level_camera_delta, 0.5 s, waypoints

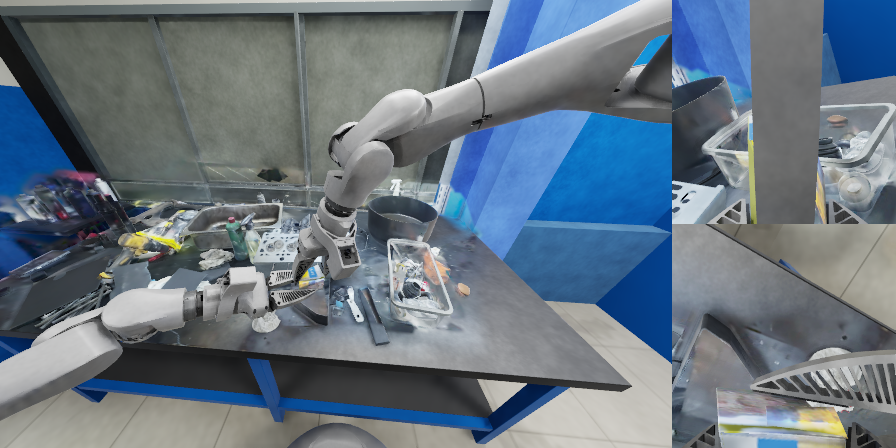R -62 364 355, -29 93 22, -88 -17 -45, 66. L -68 403 366, 84 26 47, 38 32 -87, 40. Base. Camera 665, 1 50 86, 100 -2 0

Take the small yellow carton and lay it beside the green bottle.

R500501498500500500497 L499500500500500500488
